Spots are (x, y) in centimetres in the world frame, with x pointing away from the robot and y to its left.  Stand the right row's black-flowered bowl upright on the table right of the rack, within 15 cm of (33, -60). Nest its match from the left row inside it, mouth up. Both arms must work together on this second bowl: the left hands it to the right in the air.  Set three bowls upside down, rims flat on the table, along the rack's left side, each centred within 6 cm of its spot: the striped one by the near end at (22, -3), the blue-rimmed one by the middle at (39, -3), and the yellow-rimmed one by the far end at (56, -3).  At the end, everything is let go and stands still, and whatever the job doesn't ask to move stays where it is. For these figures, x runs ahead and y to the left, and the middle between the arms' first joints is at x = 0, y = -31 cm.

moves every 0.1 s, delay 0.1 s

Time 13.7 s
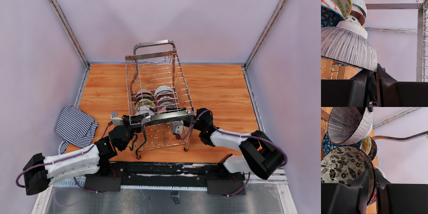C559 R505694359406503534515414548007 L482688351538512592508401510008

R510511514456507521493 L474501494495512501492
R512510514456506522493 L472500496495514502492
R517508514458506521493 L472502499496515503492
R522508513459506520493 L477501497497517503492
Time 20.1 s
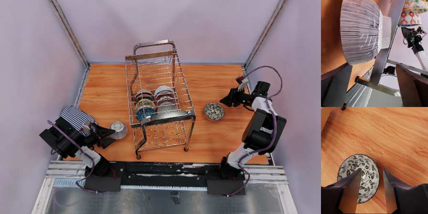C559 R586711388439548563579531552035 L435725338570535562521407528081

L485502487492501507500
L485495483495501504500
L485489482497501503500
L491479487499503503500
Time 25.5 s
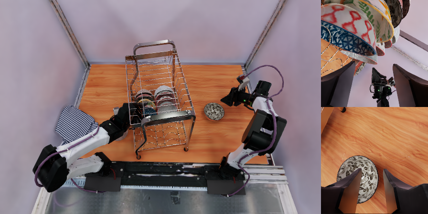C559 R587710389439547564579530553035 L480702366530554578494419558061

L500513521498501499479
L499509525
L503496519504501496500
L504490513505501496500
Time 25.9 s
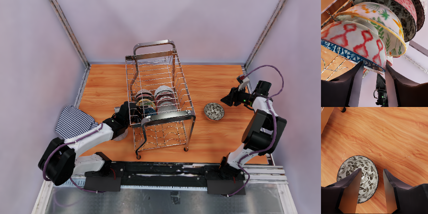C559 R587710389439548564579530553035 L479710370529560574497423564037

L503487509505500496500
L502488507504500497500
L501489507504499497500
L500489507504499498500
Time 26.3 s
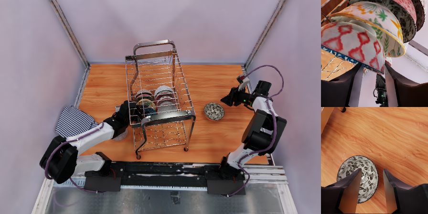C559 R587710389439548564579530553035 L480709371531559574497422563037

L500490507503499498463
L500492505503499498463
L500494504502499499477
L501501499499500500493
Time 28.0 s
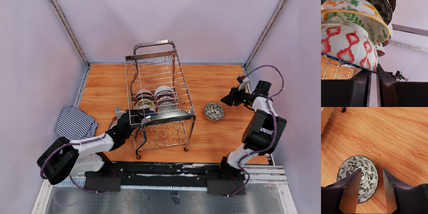C559 R587710389439548564579530553035 L481705368531528591506404527008

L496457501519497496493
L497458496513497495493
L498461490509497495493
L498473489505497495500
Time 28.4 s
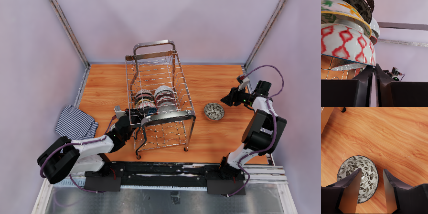C559 R587710389439548564579530553035 L481698367531514594505401514002

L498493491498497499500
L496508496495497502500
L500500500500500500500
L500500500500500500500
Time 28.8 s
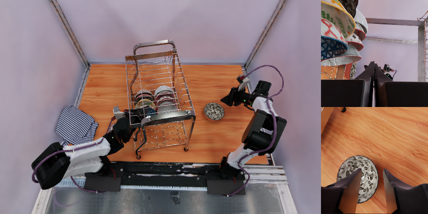C559 R587710389439548564579530553035 L482693364531511594502401511000

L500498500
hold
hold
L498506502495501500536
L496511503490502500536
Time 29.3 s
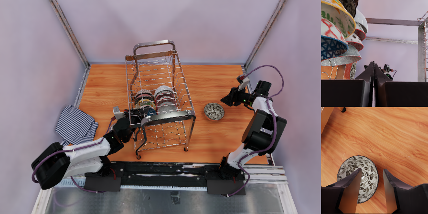C559 R587710389439548564579530553035 L482693364531511594501401511003

L494517504484502499530
L494519504479502498500
L497520501477502498500
L500523499476502498500
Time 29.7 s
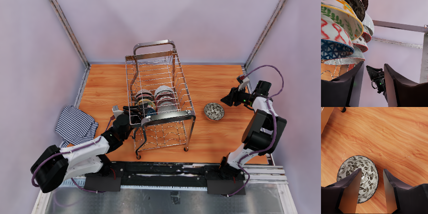C559 R587710389439548564579530553035 L480695366531521593500403522036

L501522496478502498500
L500521496480501498500
L500519496481500499500
L500517497482499499500
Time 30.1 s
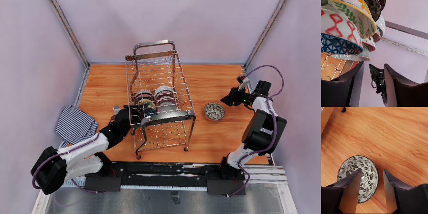C559 R587710389439548564579530553035 L480698366533536587498408539036

L501515497483498499500
L500514497483498499500
L499514496484497499500
L499512496485497499500
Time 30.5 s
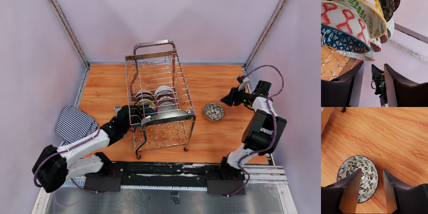C559 R587710389439548564579530553035 L481700366533547582496414551036

L498511497489498500500
L498509497492498500500
L498508498494499501500
L497505498496499500500
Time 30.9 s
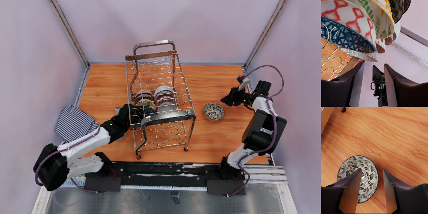C559 R587710389439548564579530553035 L482702366532553578495418558036

L498504499497499500500
L498502500
hold
hold
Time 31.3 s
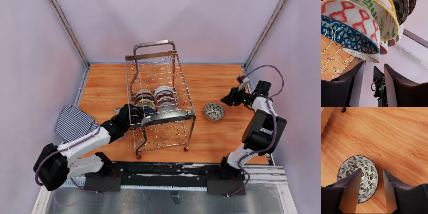C559 R587710389439548564579530553035 L481703365532555577495420560036

hold
hold
hold
L498503509500499501500
L496506518
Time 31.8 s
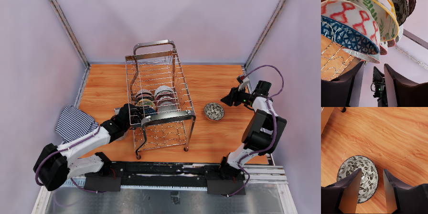C559 R587710389439548564579530553035 L481703365532556577494420560036

L496510524
L498510524
L503502516504502499500
L506494509505503499500
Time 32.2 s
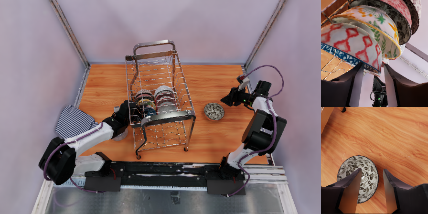C559 R587710389439548564579530553035 L478709372527560575494423564036

L506491504505503499500
L505491503505503499500
L504492503504502499500
L504492502504502499500
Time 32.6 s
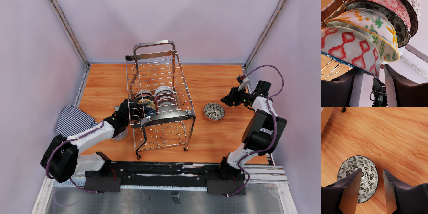C559 R587710389439548564579530553035 L478709373528559576494423563036

L503494501503502500464
L502496501502501500464
L501497501502500500477
L500499500500500500492
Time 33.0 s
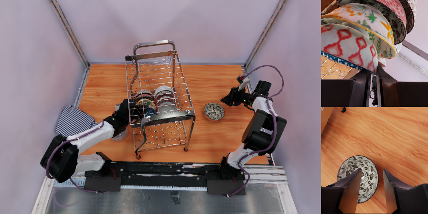C559 R587710389439548564579530553035 L479707373530557577494421561009

L499499501500499500492
L499499501500499500492
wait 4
L500496500505499500492
L500493499509499501492
L500489497516499502492
L500485496522500502492
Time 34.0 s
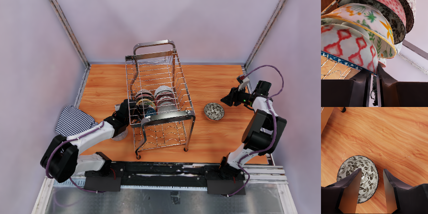C559 R587710389439548564579530553035 L480707373529556578496420559009

L498482495526499502492
L498477497529499502492
L498474498531499502492
L499471498533499502492
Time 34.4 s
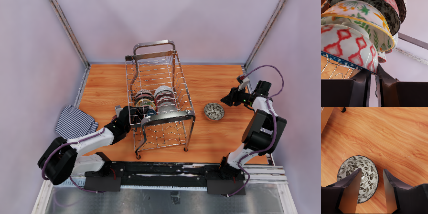C559 R587710389439548564579530553035 L480706371529542586500410544009

L498468499532498501492
L498467499530498500492
L498467498523498499492
L497466497517498499492
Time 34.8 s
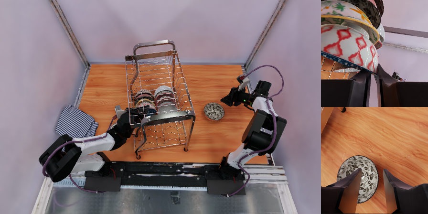C559 R587710389439548564579530553035 L481702370528521594504402521009

L498468491511498498492
L498467486508499497492
L498476485504498496492
L498491487500498497492
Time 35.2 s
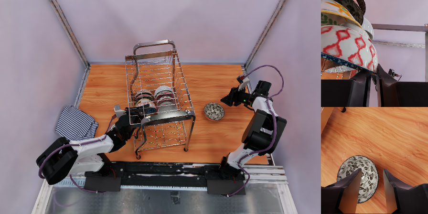C559 R587710389439548564579530553035 L481695367528513595504401512009

L498503492497498499492
L498506496497498500492
L498502498
L498497499
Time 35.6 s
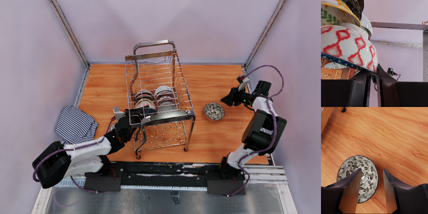C559 R587710389439548564579530553035 L481695365527515595505401514009

L499495498501500497492
L500494498501500497492
L500495498501500497492
L500496499
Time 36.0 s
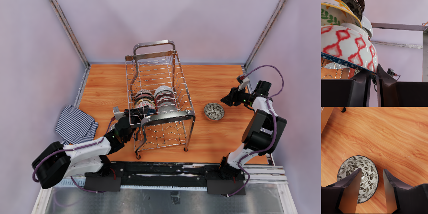C559 R587710389439548564579530553035 L481694365527514595504401514009

hold
hold
hold
L494494494500502499492
L489488487500505498492
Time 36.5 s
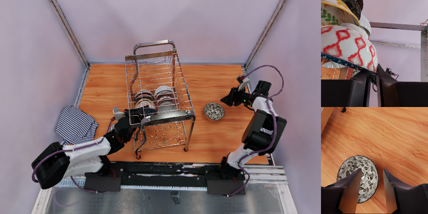C559 R587710389439548564579530553035 L481694365527514595502401514009

L478483484500508498492
L472486483498511500492
L466500492495512505492
L468512497493514508492
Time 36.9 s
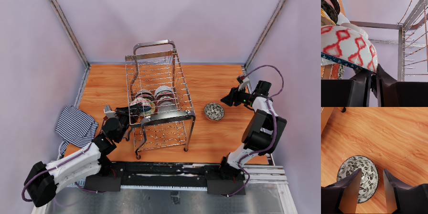C559 R587710389439548564579530553035 L471681362530504595493400506009

L472518506492516510492
L476514510493519509492
L476509518496522506492
L474501526500524504492
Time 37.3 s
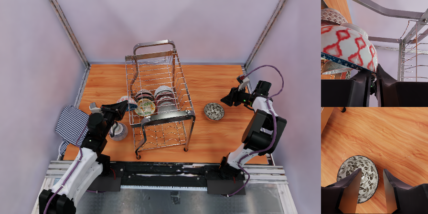C559 R587710389439548564579530553035 L454684367528512595498401513009

L473500535504525502492
L474496541508526502492
L479495543513526502492
L481494543517525503492
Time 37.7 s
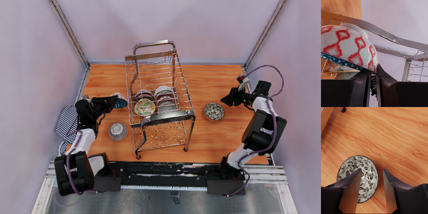C559 R587710389439548564579530553035 L439694381537523590497403526009

L489500539518522503492
L495510534516520503492
L502520526514518502492
L504528523513516501492
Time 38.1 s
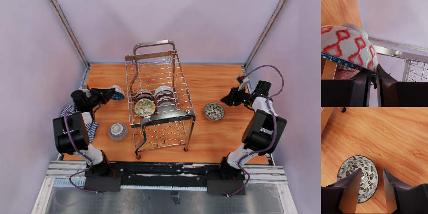C559 R587710389439548564579530553035 L433699396551515585498402519009

L505527515511513501492
L505524508510510501492
L505514500509508501492
L505509498509507502492
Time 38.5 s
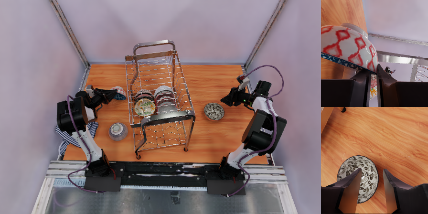C559 R587710389439548564579530553035 L432711402557512581499401515009

L505509497507506501492
L505512497505505501492
L504510497503505501492
L504508496501505500492
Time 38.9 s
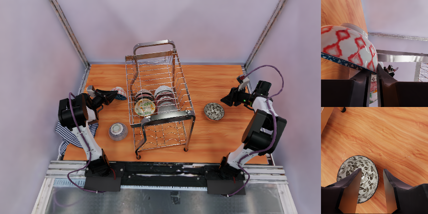C559 R587710389439548564579530553035 L433714402558507581500400509009

L504508496499504500492
L504508496499504500492
L504508496499504500492
L504507496499504500492
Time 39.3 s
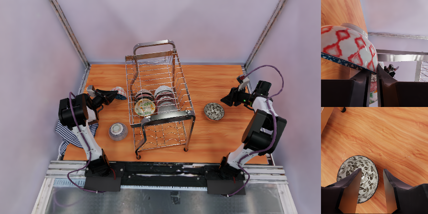C559 R587710389439548564579530553035 L433714402559506581501400507009

L504507496498504500492
L503507497498503500492
L502507497497502500492
L501507498497501499492
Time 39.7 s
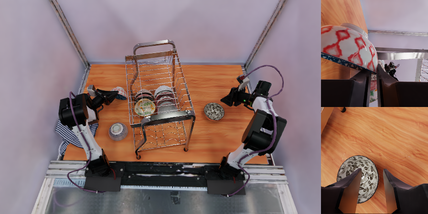C559 R587710389439548564579530553035 L433714402561505579501400505009

L501507498497500499492
L500507498497500499492
L500506499497500499492
L500506499496500499492
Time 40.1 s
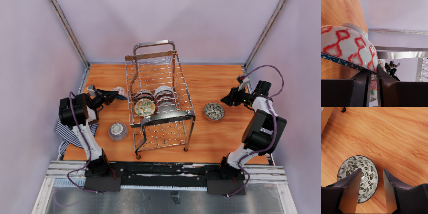C559 R587710389439548564579530553035 L434714402561505579502400505009

L500506499496500499492
L500506499496499499492
L500506499497499499492
L500506499497499499492
L500506499497499499492
L500506499497499499492
L499509495497499499509
L498511490497499499500
L496512484497499499500
L495513478497500499500
L495516473496500499500
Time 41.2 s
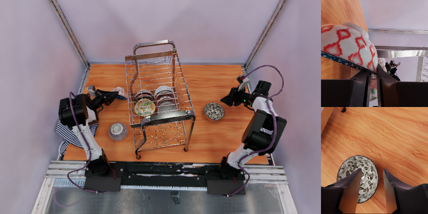C559 R587710389439548564579530553035 L433714400562505579502400504009

L495517471496499499500
L495518471495499499500
L494517473495499499509
L495514478495499500500
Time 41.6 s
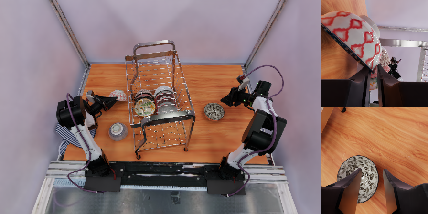C559 R587710389439548564579530553035 L432718392562506578502400507011

L496512479496500500509
L498509483496500500500
L499506486496500500509
L497500486494500503522
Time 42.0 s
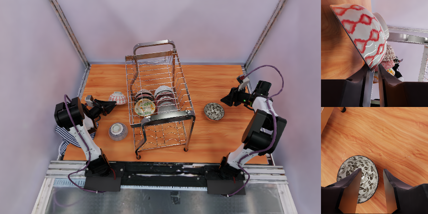C559 R587710389439548564579530553035 L430722387562510578502401511015

L494493485492500506521
L493491485492501511535
L491489486494502516520
L493501488492503516531
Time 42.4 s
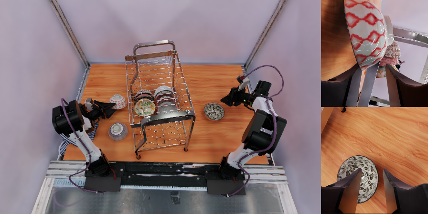C559 R587710389439548564579530553035 L430723383562522575505403524047

L493510491490503515518
L492511495490502515527
L491507497492502515516
L486494496498501513511
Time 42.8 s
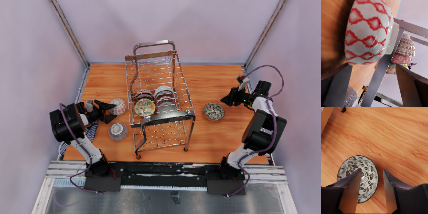C559 R587710389439548564579530553035 L430729378562539568515409539080

L482486493503500510500
L482480488505500508500
L483474489507499507500
L490463494508500506500
